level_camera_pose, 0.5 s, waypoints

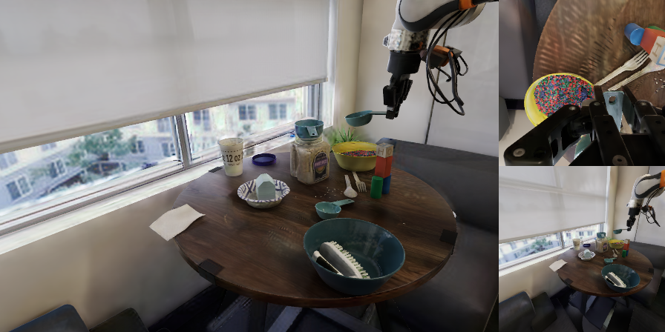R 394 194 797, -4 99 12, -73 5 -68, 22. Camera 413, -3 38 92, 100 7 0
R599549449496599512427505432022

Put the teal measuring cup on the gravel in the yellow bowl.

R603564473492599510425501434000
